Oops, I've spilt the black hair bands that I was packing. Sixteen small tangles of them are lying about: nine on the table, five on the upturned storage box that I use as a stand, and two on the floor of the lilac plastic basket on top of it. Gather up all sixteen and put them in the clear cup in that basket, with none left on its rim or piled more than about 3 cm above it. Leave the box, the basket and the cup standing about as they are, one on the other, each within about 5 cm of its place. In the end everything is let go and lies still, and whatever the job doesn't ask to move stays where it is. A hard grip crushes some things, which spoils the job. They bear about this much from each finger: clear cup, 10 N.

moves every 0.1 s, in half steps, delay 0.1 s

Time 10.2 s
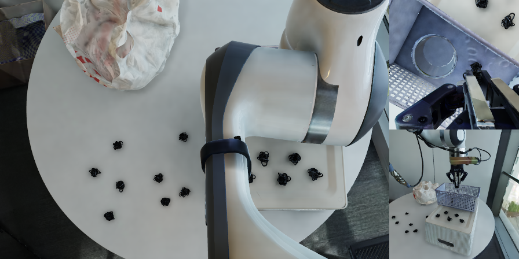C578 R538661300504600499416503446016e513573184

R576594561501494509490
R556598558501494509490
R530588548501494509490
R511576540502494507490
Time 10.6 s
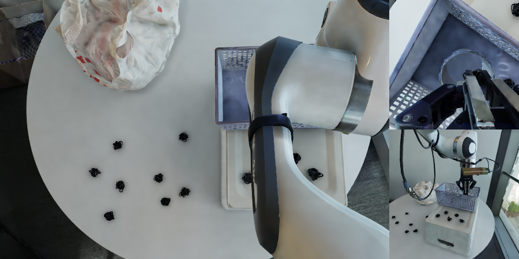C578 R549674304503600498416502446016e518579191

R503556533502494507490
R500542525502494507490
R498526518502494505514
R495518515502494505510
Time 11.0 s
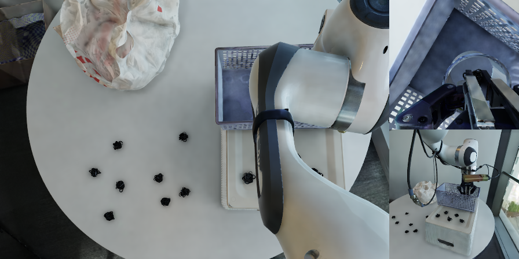C578 R549681306502600498416501445016e519582194

R495514513502494505510
R496514511502494505500
R496514511502494505500
R496512511502494507500
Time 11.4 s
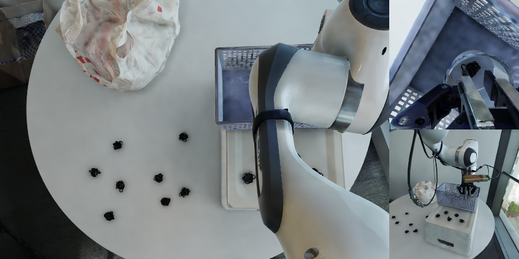C578 R549681306502600499416502445025e519582194

R496512511502494507500
R496512511502494507500
R496512511502496507500
R497510509
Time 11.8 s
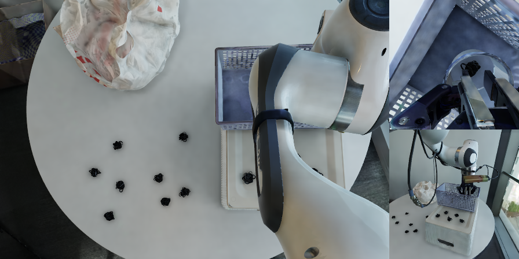C578 R548682307501600499417501444025e520583194

R499506508
R500500506
R500496506
R500496506
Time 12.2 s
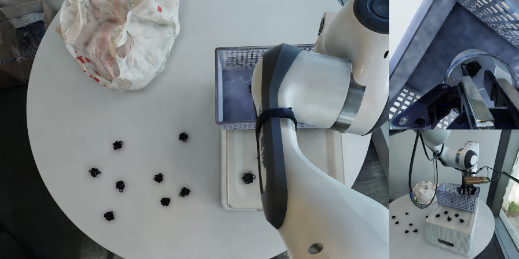C578 R549683307500600500418500443025e520583195

R499496504
hold
hold
hold
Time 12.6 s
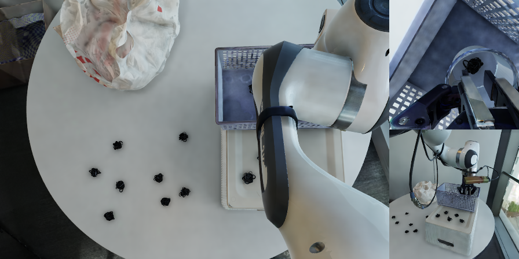C578 R548683308499600501418500443025e520584195

R499500496
R499500496
R499500496
R499500496
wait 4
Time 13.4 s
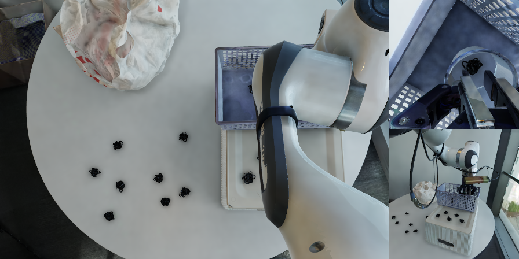C578 R548683308499600500418499443025e520584195

hold
R499480496
R498462493
R484436490501504498500
R470416488501508498500
R438406483501516498500
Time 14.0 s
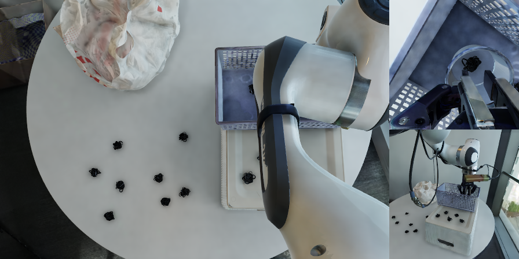C578 R548677308499600500417499444025e519582194

R412404478503520499500
R384410474503524499514
R365420468503526499514
R351434459501530498511
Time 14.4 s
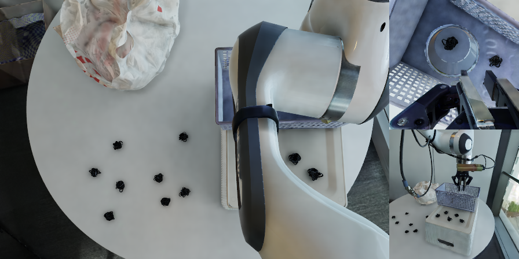C578 R533663308499600501412500453038e514577189

R346444450501534498500
R346458444503536499500
R349468441503538497500
R355486441503540497500
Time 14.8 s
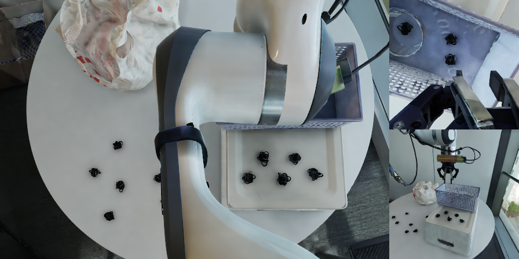C578 R509655304499600502406500467040e507572184

R361502443505542498500
R375532446507542498500
R386554450508542496500
R406586453508542496500
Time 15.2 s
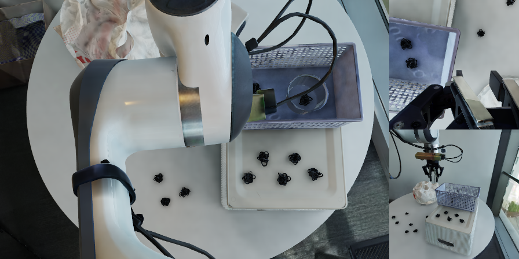C578 R487657299499600503401499487040e502569179

R420610455508542496500
R438632459508542494500
R451648464508540494500
R462664470508538494500
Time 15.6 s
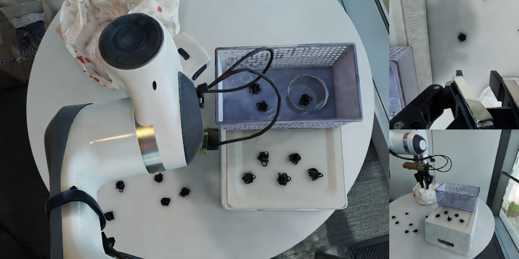C578 R474674293499600504400499508040e498570180

R471672475508536494500
R485676482508532494500
R496674488508530494500
R511666500508528496500
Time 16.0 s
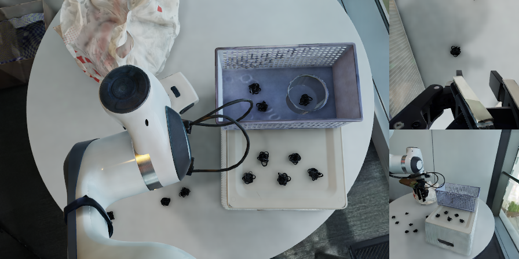C578 R469699290501600506403499525040e497575187

R523656508508524496500
R535638516508520496500
R541624521508516496500
R531596519506510496500
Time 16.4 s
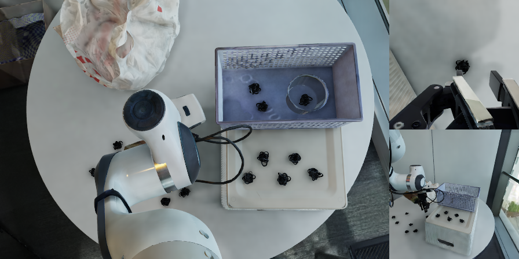C578 R474721291501600506407499537040e496583197

R519574519506504496500
R506548513506502496500
R500530506506500496500
R499516504506500494500
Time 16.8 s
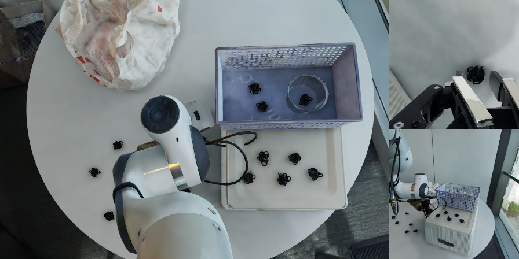C578 R476731292501600506408499540040e496588202

R501506503506498494500
R501502503506498496500
R503502503506498496500
R503502503506498496500
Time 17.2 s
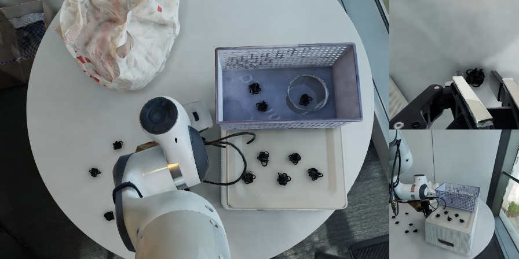C578 R476731292502600506408499540040e495589203

R504502501506498496500
hold
R501504496
R500504494
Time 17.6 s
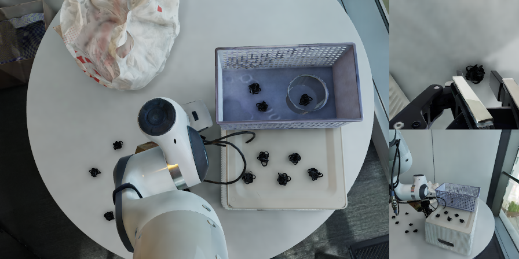C578 R476731293504600509408500539040e495589203

R502502494
R502500494
R501498496
R501496498
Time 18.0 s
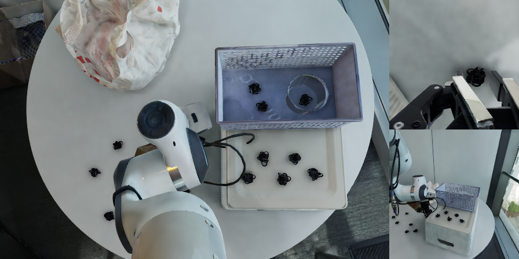C578 R476732293504600509408500539040e494589203

R501496498
R500496500
R500496500500500500460
R501496498500500500460
R501496498500500500463
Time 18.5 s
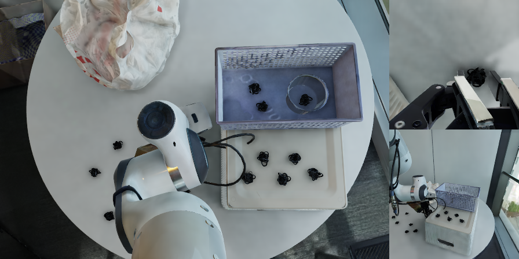C578 R476732293504600509408500539027e494589203

R501496498500500500473
R501496498500500500483
R501496498500500500484
R501498498500500500484
hold
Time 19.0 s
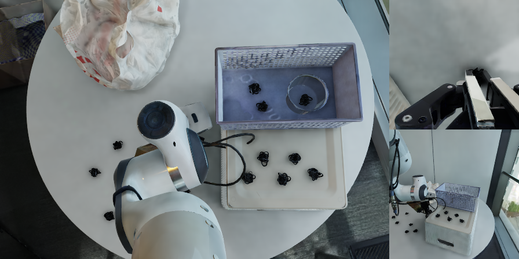C578 R476732293504600509408500539016e494589203

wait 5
R500484500
R499468497
R488434492
R479408482
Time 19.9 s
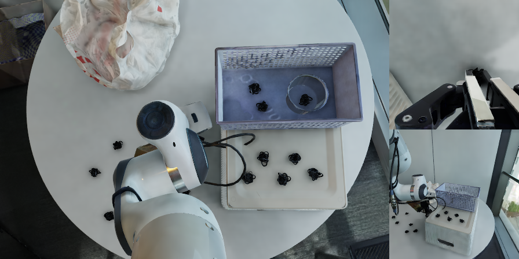C578 R476729293504599511408499539016e494587200

R478376478
R481354474493502502490
R493334478491502501490
R502324482490502503490
